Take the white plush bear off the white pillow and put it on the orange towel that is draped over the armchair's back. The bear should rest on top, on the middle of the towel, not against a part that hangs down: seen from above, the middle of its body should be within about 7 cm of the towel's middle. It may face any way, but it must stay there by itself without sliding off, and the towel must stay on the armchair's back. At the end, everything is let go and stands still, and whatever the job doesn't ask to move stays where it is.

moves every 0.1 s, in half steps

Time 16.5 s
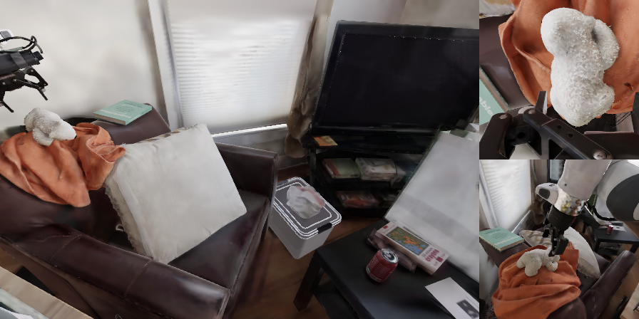C532 R335561413497595532434522429089e395451300

hold
hold
hold
hold
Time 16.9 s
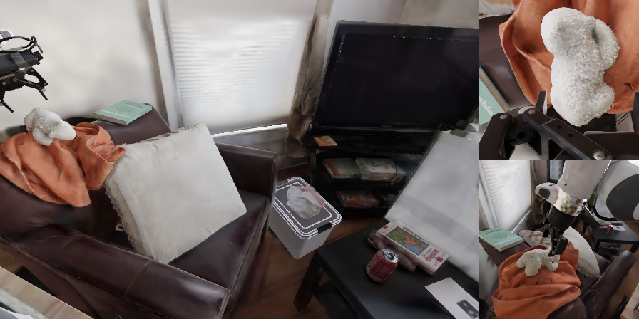C532 R335561413497595532434522429089e395451300

hold
hold
hold
hold
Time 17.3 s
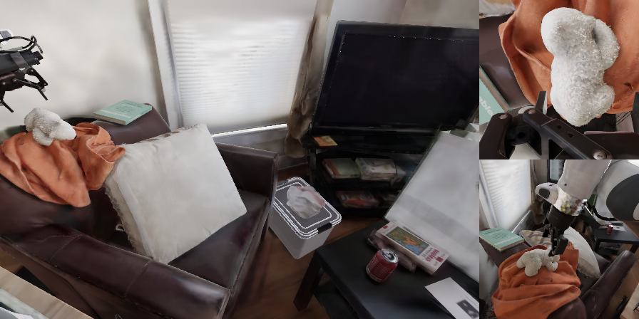C532 R335561413497595532434522429089e395451300

done
